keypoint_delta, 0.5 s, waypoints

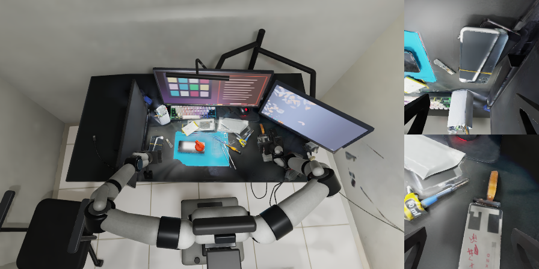R 357 1149 427, -20 71 68, 96 -1 29, 89. L -285 1118 337, 1 90 44, -100 3 -3, 89. Camera 1248, -1 93 38, 100 1 0

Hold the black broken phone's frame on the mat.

R500500500496500499505500501 L560531592524531438498481538
